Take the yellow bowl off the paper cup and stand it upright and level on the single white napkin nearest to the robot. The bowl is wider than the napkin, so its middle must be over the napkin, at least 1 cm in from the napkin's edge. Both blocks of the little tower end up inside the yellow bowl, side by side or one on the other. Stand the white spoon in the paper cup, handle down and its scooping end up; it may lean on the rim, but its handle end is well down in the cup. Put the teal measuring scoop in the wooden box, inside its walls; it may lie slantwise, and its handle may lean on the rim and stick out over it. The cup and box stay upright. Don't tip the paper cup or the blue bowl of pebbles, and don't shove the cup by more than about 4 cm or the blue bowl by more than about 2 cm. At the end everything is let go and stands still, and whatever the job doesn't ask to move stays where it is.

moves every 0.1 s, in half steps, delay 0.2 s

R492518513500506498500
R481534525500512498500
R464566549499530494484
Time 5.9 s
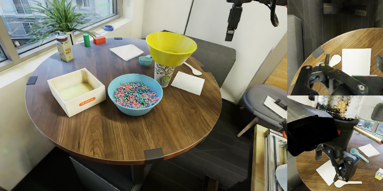C542 R585555386511598487456493410088e654479303

R448590569499544492484
R436610585497560490463
R427620596497568488474
R429614595497574488462
R431604591496576486471
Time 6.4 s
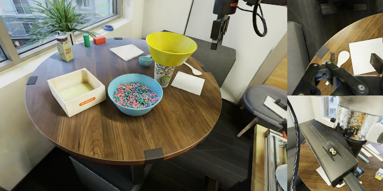C542 R579568393512598484438495422067e644481311

R438586582497568490481
R443572574497556492491
R458544554500538496500
R472520534500522498500
R480502519500512500500
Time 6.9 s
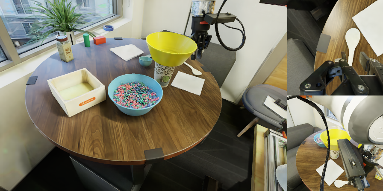C542 R569587406512597477412500452033e627489325

R487492510500508502500
R491490505498506502500
R494494501
R498496498
hold
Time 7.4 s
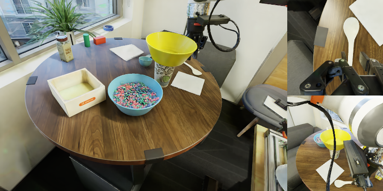C542 R567589410512597478410501457033e624492329

hold
hold
hold
hold
hold
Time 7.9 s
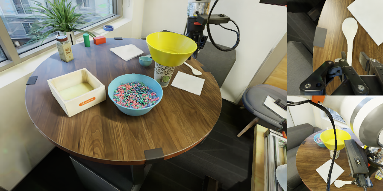C542 R566588410511597476409500459033e623493329

hold
R501524494
R502548488
R502566486
R502578486
R501560488
R497538490504496503500
R495516493504496503500
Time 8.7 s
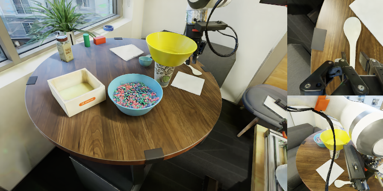C542 R567594409512596474408501460033e622494330

R493506493505496505500
R495504493504496503466
R495502493504496503466
R499504492504496503471
R505504493502498502481
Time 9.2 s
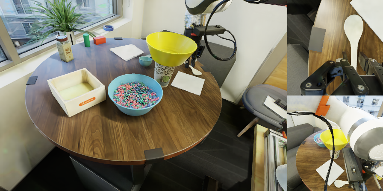C542 R567599408512596475409501460024e621494330

R509504495502498500490
R510504497500498500491
R508504497500498500491
R506504499
R504504501
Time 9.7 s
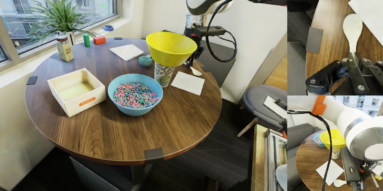C542 R566599407510597476409500459009e622493329

R504504501
R502504502
R499488506500506498491
R496470513500512498491
R492468517500536498491
R487464522500560498491
R479462527498576500491
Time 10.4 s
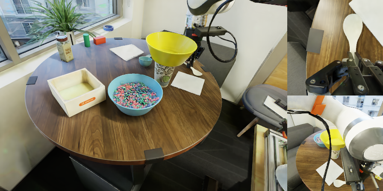C542 R566599407510597477409499459009e623493329

R471464530498586502491
R468468534498590502491
R464474537498590502491
R463476539498592502491
R461480539498592502491
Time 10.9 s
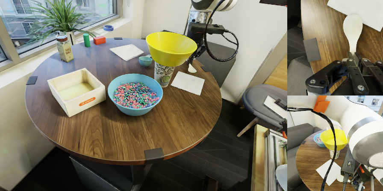C542 R566596410501597475400501499009e624493330

R461484539500592502491
R460488537500592502491
R464492533498590502491
R465494528498588502491
R467498524498576502491
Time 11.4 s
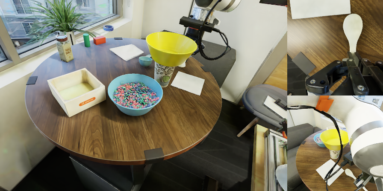C542 R561595417487597479417500556009e624492330

R468500522498566502491
R472506516499544504491
R475512513499528504491
R479506511499516504491
R481502510498510502491
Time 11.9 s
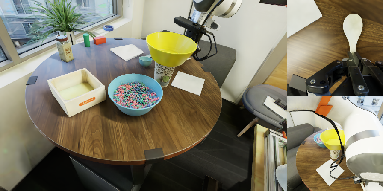C542 R559598420480597486444500583009e623492329

R481502510498508502491
R483502508498508502491
R483502508498508502491
R483502508498506502491
R483502508
R485502506
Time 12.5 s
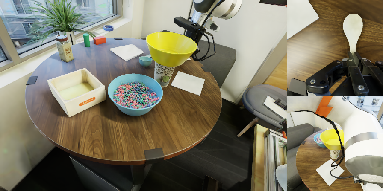C542 R558599421479597487448500585009e623492329

R485502506
R487502506
R491502505
R496502502
hold
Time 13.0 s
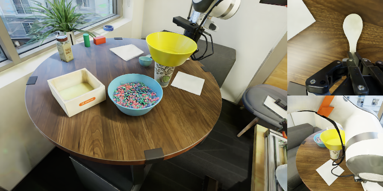C542 R556599422477597487449499586009e622493329

hold
hold
R504502500498500498524
R504502500498500498524
R504500500498500498523
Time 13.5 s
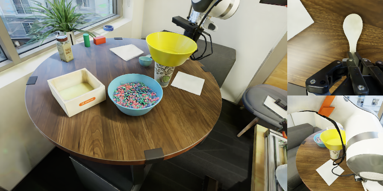C542 R556599422477597487449499586010e622493329

R506500497498500498513
R510480497
R512458497
R500430486500486502500
R487402475503472506500
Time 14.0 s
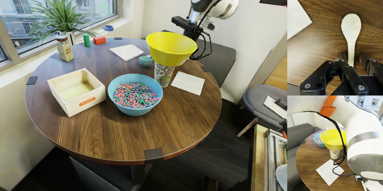C542 R555599422477597487450500586033e622494330

R480394468508448513500
R484398468510430517500
R490410469513418521500
R493420473513414521500
R493424475511412523500
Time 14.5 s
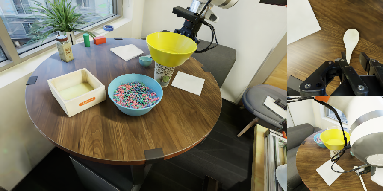C542 R552589419475596484435496576033e623492328

R489422475511410523500
R487418475511410525500
R483416476511412527500
R479414476511412527505
R479414476509412527505
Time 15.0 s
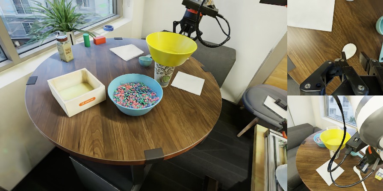C542 R548578414475594475406482527033e625491328

R477412475509412527506
R473412477511412527500
R471414479511412527500
R471416481511412527500
R476422483511412525500
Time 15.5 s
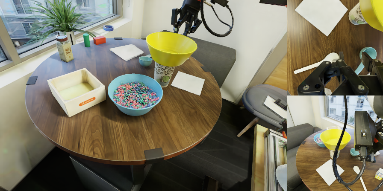C542 R544565407476591467409467475041e625492330

R478428487511412525500
R481434490513412525500
R483438492513412525500
R485450490515420520500
R486462488514430518500
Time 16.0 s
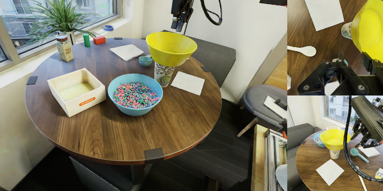C542 R538555401481590460437458435041e621495333

R496474497511452511500
R505480505509470505500
R514482514508484501500
R518482518508490501500
R518480516508494501500
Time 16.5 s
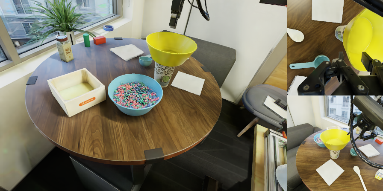C542 R533551396487589457471455416041e618499336

R518480514508494499500
R515480510506496499500
R511484505
R506492499
R504498498
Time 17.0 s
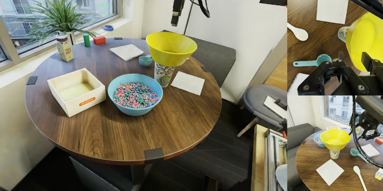C542 R535549398488590459473457414041e618500336

R501500496
R501500496
R501500496
R501500496
R501500496
R501502496
R501502496
R502502498
hold
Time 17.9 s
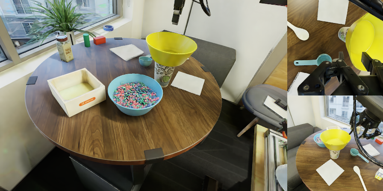C542 R535548399488591460474458413041e618499337

hold
R503520490
R506538481
R505558473
R502570468
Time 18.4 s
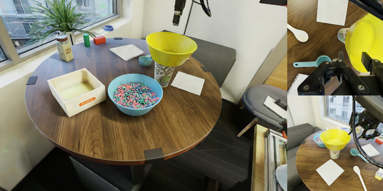C542 R536548398489591459474458413041e618499336

R500568468
R499558472
R500536482
R499518494
R498506502504500503460
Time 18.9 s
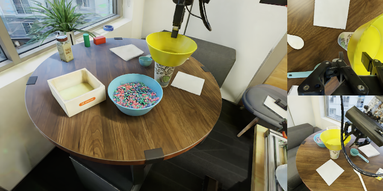C542 R536560392490590458474457414041e621495331

R497500506504500503460
R495498509504500503463
R493500511504502503473
R495500509504502503483
R497500506502500502493
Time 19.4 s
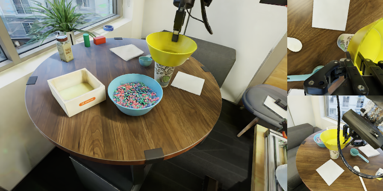C542 R537562391489590458474457414012e622493329

R497502504
R498502502
R498504502
R498504502
R499502504
R499502504
R499502504
R499502504
R499502504
R499502504
R499502504
R499502504
R499502504
R499502504
R498502502
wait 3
R498488502
R498474502
R500450500
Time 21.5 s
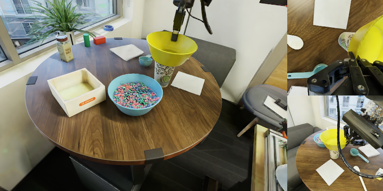C542 R536562391488591459474458413003e622493329

R501428496
R538420485
R572422479
R607452473496490497497
R631476468496478499497
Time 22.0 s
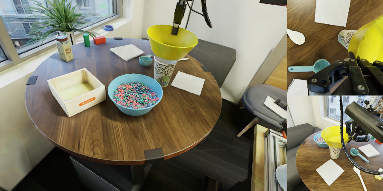C542 R536555394488591461475459412003e622493330

R624504460494456499497
R605520457494438499497
R581536458494428499497
R562544460494422499497
R548572466494434499497
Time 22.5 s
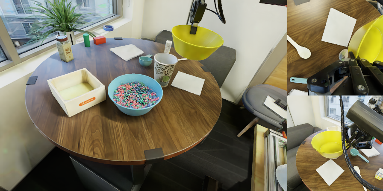C542 R555555394498592460494460409003e627490327

R539598471494446499497
R524616479494468501497
R512626484496482500497
R504604485498492502497
R500580484
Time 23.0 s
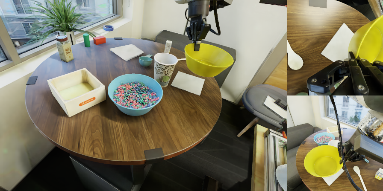C542 R561570393513591460525458413003e625491328

R498548482
R498528482
R500508480
R500496480
R500494480
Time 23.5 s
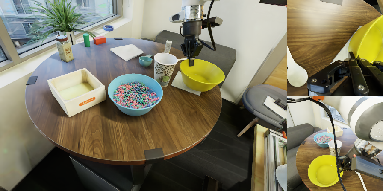C542 R561588394514591460528458414003e623494330

R500494480
R500494480
R500494480
R502494482
R502494484
R505496489
R505496493
R504496498
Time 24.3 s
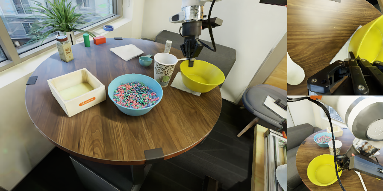C542 R561588392514591461530458414003e623493330

hold
R500496502
R496496502
R496496502
R496496502
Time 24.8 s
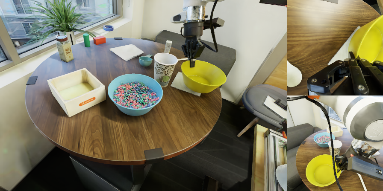C542 R562588391514591460529458414003e624492329

R496496502
R496496502
R496498502
R496498502
R496498500
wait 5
R500504500498500498528
R500504500498500498528
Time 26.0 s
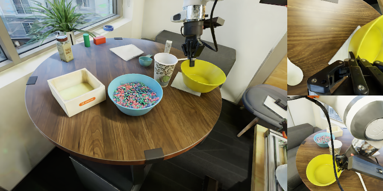C542 R561587391513591461529458414003e624492329

R498504500498500498525
R498504500498500498515
R497486508498500498506
R494468515
R484446546504488501500
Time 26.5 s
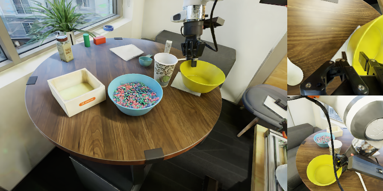C542 R561587391513591461529458414031e624492329

R475434574508478503500
R468446601519454506500
R467464621527436507500
R462484636533422506514
R455496645535418508514
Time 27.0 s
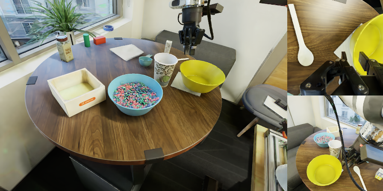C542 R557577398512593465536463414031e623493331

R450506647537414509520
R452512645539414509511
R456518636539414509514
R461520626539414509505
R468526615533426506500
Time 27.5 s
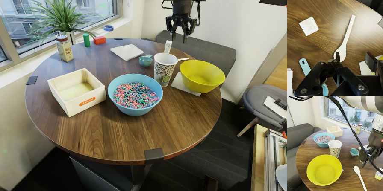C542 R548574423514599496577487438055e617499335

R475532606529438504500
R487530572518458500500
R495524543512472499500
R500516520508482497500
R499508512505486495500
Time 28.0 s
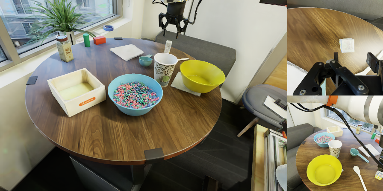C542 R542578441505598517595501468060e616502338

R503506508505490495500
R503506508503490496500
R503506506504492498500
R504508503
R504506501
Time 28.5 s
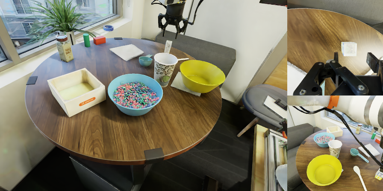C542 R542578443505598519596500472060e616502339

R504504500
hold
hold
hold
hold
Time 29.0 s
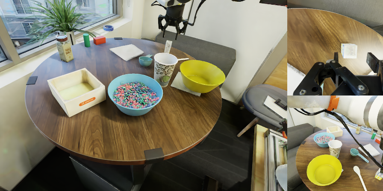C542 R542580444505598520597500475060e616502339

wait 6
R502526502500502500500
R503554508500504500500
R503572512
R502578516
R500558516
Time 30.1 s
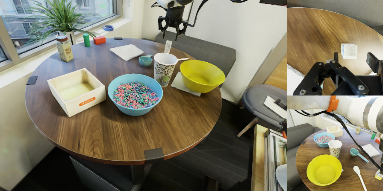C542 R543582444505598520597500475060e616502339

R496536513
R493518511
R493508509
R493504509502504500460
R493504509500504500460
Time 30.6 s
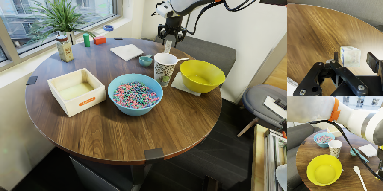C542 R544590444505598520597500475060e616504340

R493504509500504500460
R493504509500502500460
R495504507500502498465
R497504506500500498470
R498504502500500498470
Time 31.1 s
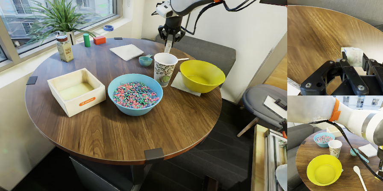C542 R543590445505598520596500473030e615504341

R500504500500500498470
R504504498
R503504496
R503504496
R503504496
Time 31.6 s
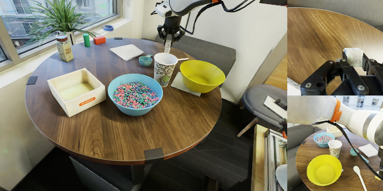C542 R542590446505598520596501473030e615505341

R503504496
R503502496
R503502496
R503502496
R503504496
R504486498
R504468498
R512438468
R517410441
R530396398
R545394357
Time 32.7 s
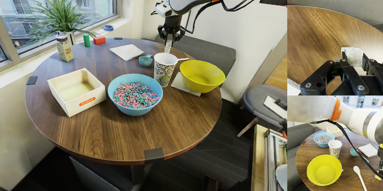C542 R543589444507598519596498473030e616504340

R559406325
R569418308
R576434299
R578444299
R578470301505498505490
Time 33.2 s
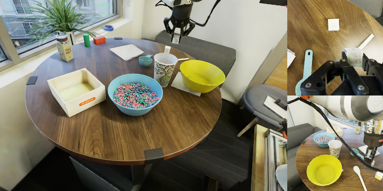C542 R547574422508598519596498472030e625490325

R578492303505498505490
R574532317507496505490
R566564333507496507490
R554592364509496509490
R545606390509498509490
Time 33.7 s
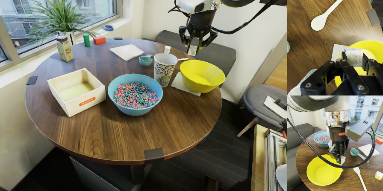C542 R558573388509598517596495472030e643480306

R533592423509498509490
R524572449507498509490
R512542468507498511490
R506522481507498511490
R499502490507498511490
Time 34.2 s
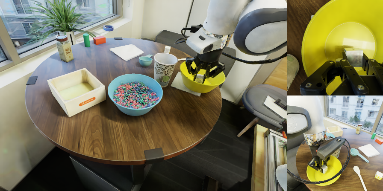C542 R565592371510598517596495473030e649479299

R497496492507498509490
R497496492505498507490
R497496492505496507490
R497496492505496507490
R497496492505496507490
